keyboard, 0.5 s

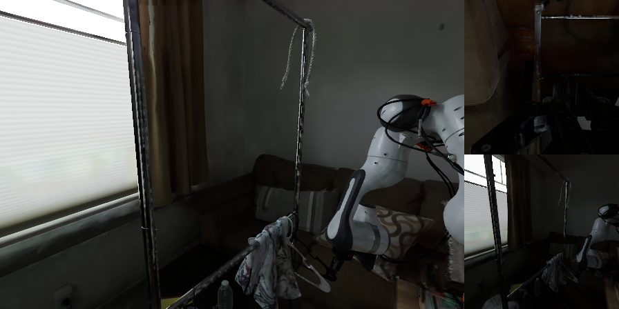R 398 651 795, -19 97 16, -65 0 -76, 18. Camera 861, 0 19 98, 100 0 0

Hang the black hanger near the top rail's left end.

> r8 x18
